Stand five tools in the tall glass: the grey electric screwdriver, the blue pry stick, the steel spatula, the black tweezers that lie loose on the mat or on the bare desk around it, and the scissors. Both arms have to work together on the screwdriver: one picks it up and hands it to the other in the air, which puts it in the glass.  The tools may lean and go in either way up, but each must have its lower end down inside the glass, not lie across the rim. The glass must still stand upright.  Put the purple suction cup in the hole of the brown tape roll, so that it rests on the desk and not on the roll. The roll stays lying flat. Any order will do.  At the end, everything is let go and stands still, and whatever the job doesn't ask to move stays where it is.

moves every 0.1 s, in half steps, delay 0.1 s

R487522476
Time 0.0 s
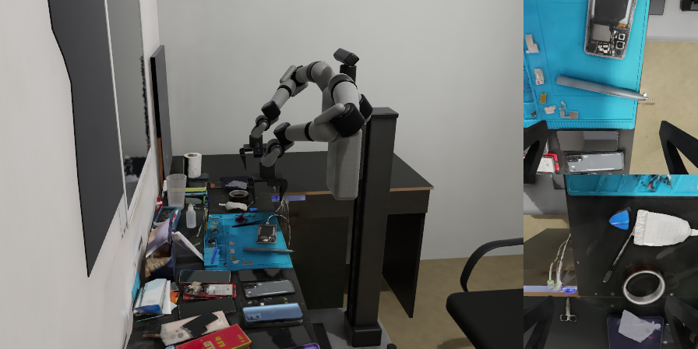C520 R491681746501600500401501486089e535594806 L504680656501600500599499514089e563593608

R476544452
R468566423
R463574410
R464578403498500500460
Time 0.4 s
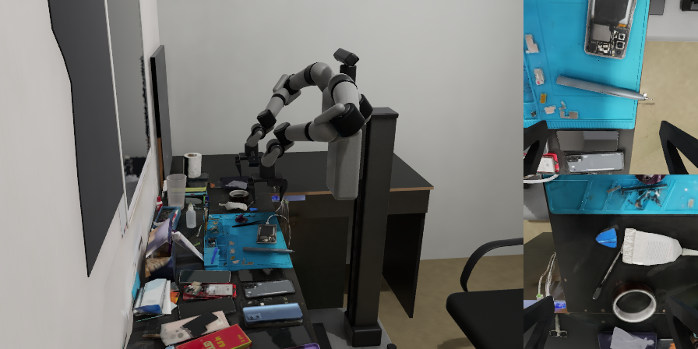C520 R485690736501600501401501486089e526604800 L504680656501600500599499514089e563593608

R467576401498502500460
R475574400498500500460
R477572402498500502481
R484560419
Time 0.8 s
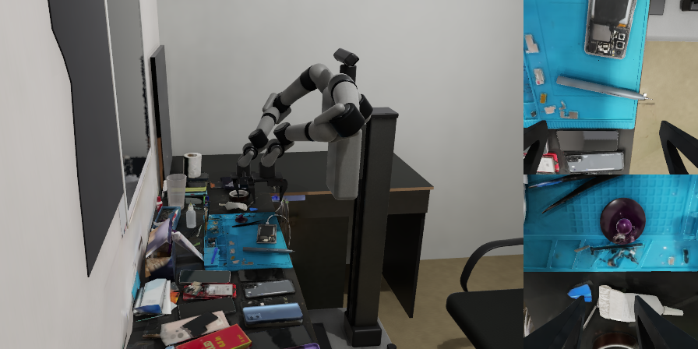C520 R478707716500600501401500487034e515621783 L504680656501600500599499514089e563593608

R490550434498502502500
R493526465
R497510490
hold
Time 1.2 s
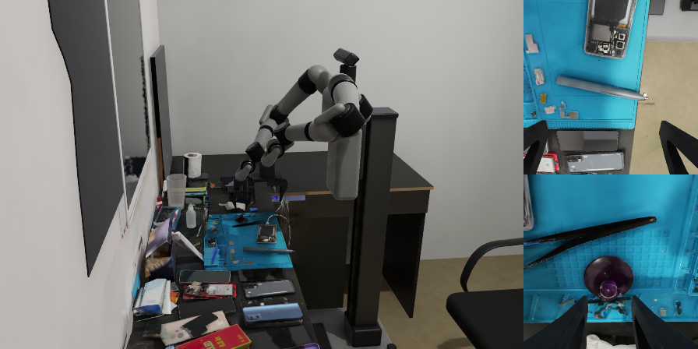C520 R477714708500600500401500488035e513629774 L504680656501600500599499514089e563593608

hold
hold
hold
hold
hold
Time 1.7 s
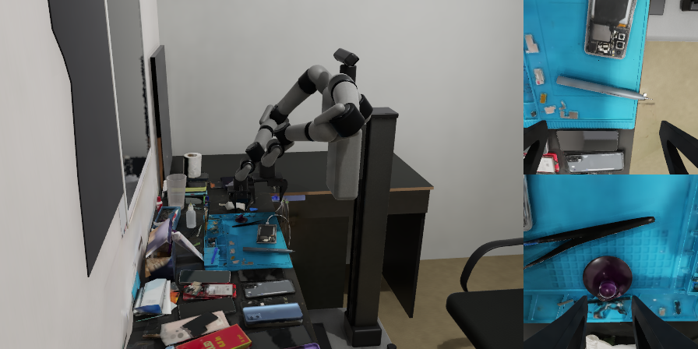C520 R476713708500600500401500488035e513629774 L504680656501600500599499514089e563593608

R504516503
R507534505
R510538503
R506534501
R501516492498500498465
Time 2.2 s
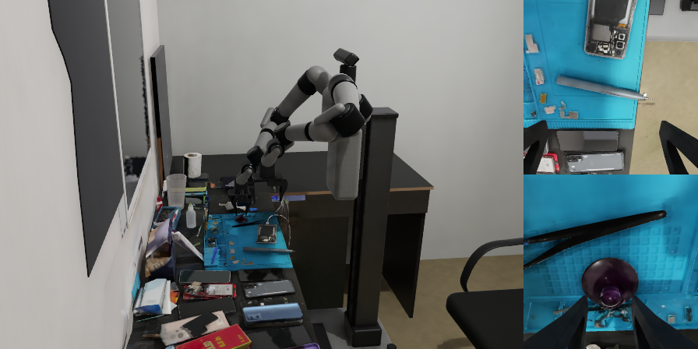C520 R477719710499600501401499489035e514632774 L504680656501600500599499514089e563593608

R501506490498500498465
R501502492498498500479
R503504496498498498492
R503504496500498498492
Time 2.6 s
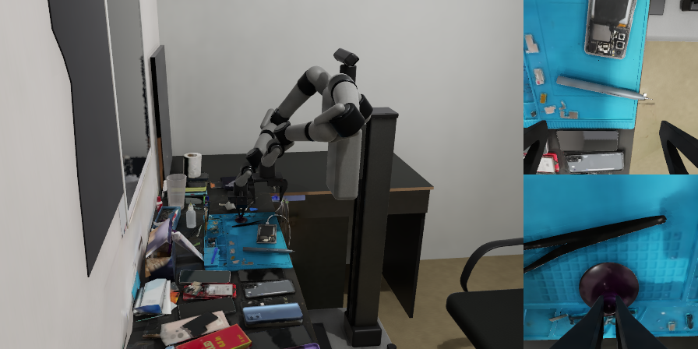C520 R476720709499600500401499489009e515633774 L504680656501600500599499514089e563593608

R502502498500500498492
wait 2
R504502501
hold
R505486491
R506472483
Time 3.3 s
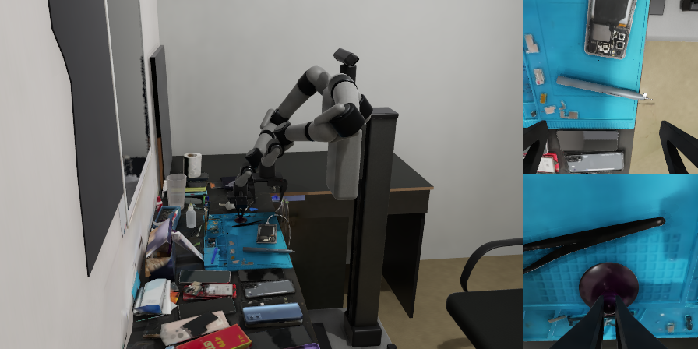C520 R476720709499600500401500489009e514632773 L504680656501600500599499514089e563593608

R507458481
R507452479
R506440489
R503426496
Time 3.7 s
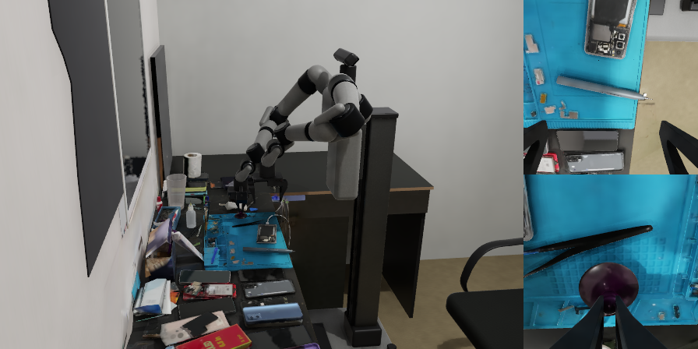C520 R477711705500600500401500489009e513628775 L504680656501600500599499514089e563593608

R494440546
R487466599
R486494637
R482500641
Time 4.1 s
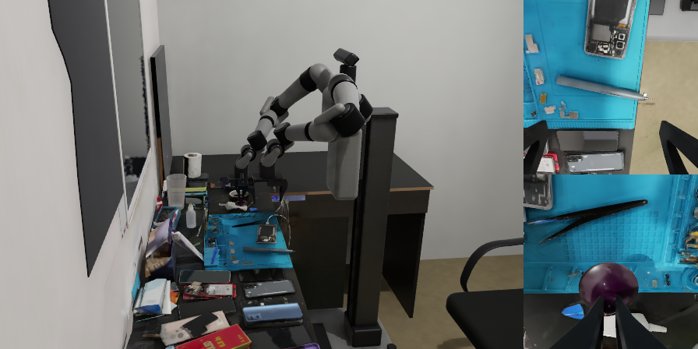C520 R476703715500600499401499487009e514621782 L504680656501600500599499514089e563593608

R485500629
R488504625
R489510628
R489512628
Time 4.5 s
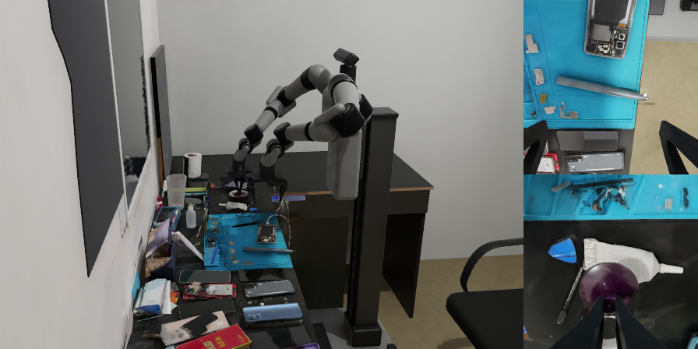C520 R473703741500600500401500487009e523613797 L504680656501600500599499514089e563593608

R488518621
R488524621
R493532588
R497538554
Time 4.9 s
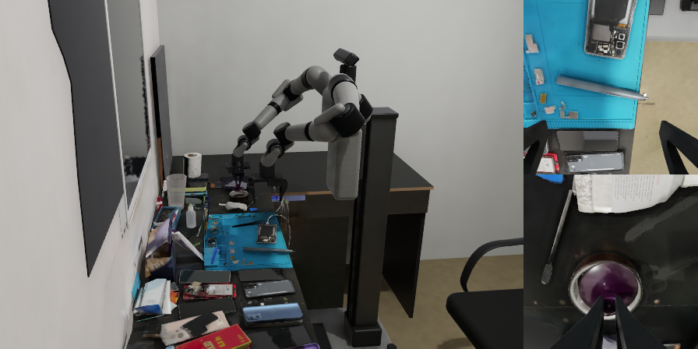C520 R470707763500600500401500488009e531608805 L504680656501600500599499514089e563593608

R500524518
R500508502
R497496496
R495496495
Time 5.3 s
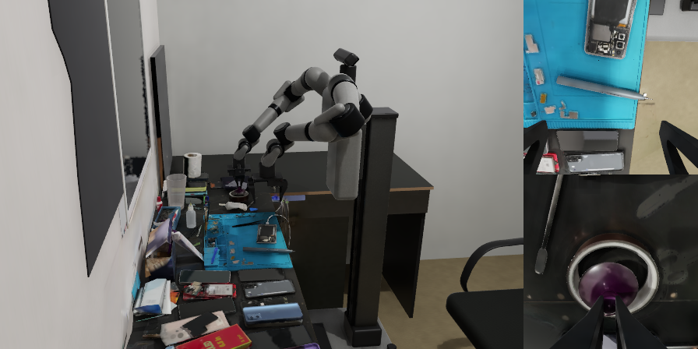C520 R471712768501600500401501489009e532609805 L504680656501600500599499514089e563593608

R494496497
R494496497
R496496497
R496498497
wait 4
R500508502
R502518502
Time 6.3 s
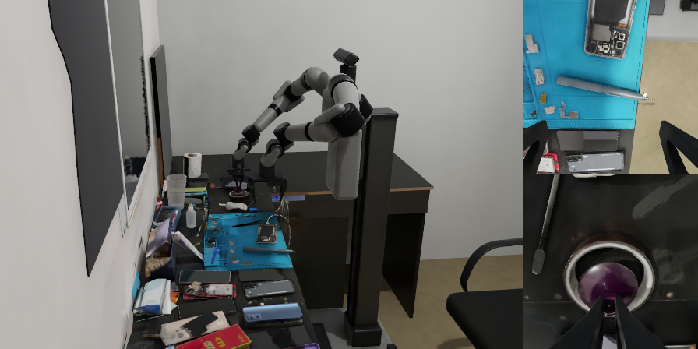C520 R470712768500600500401500489009e532610805 L504680656501600500599499514089e563593608

R502528502
R506536503
R506534501
R504530499
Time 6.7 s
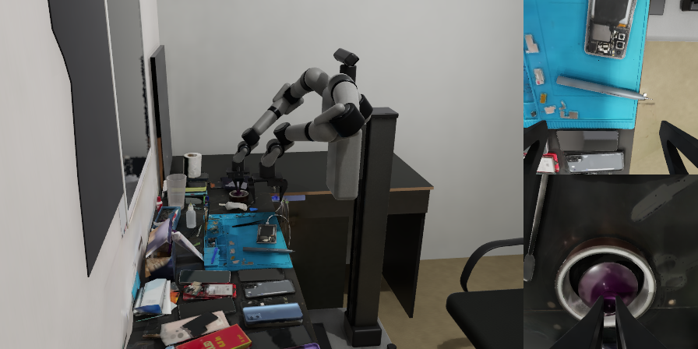C520 R470716768500600500401500489009e531612805 L504680656501600500599499514089e563593608

R502524500
R502520500
R504514501500500500522
R502508502500500500522
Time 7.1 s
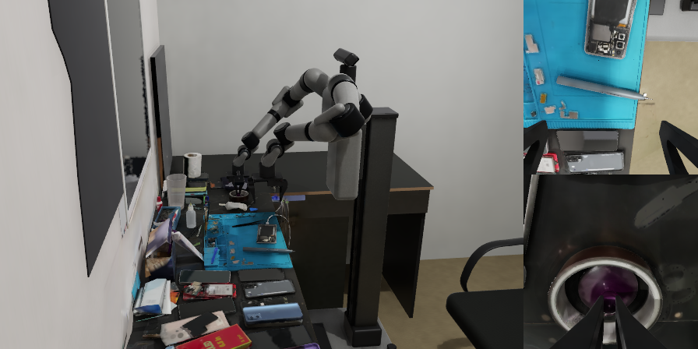C520 R470720768500600500401500489012e530615804 L504680656501600500599499514089e563593608

R504504503500500500517
R504504503
R504504503
R504504503
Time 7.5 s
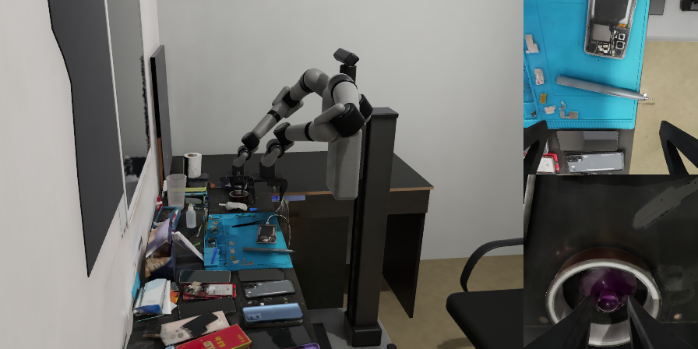C520 R470720768500600499401499489029e530615804 L504680656501600500599499514089e563593608

R504504503
hold
hold
hold
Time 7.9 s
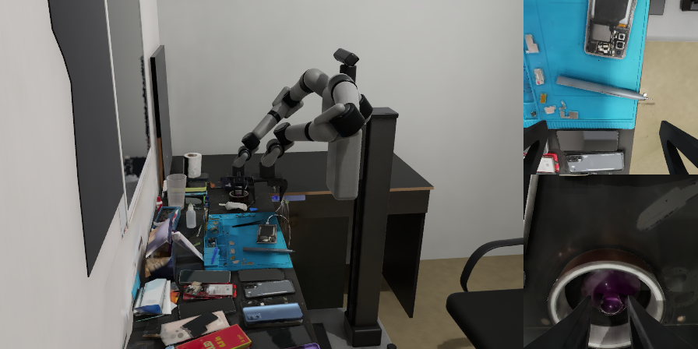C520 R470720768500600499401500489029e531614804 L504680656501600500599499514089e563593608

hold
R500464502
R500430502
R527430526502502500500
R556454552502506500500
R595496579503510496532
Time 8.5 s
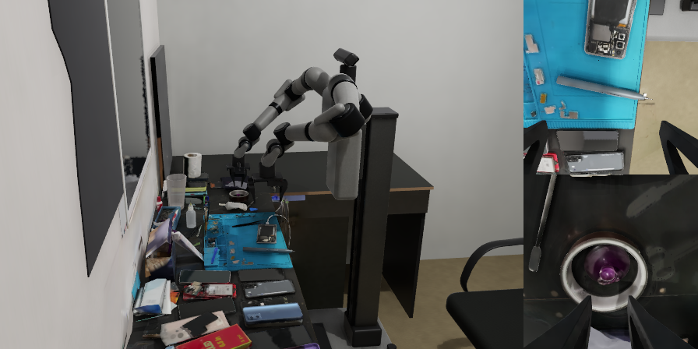C520 R472709770497600499401497488029e534607807 L504680656501600500599499514089e563593608

R601510588501510496532
R606516585501508496520
R606518581501506496500
R601520576500506498500
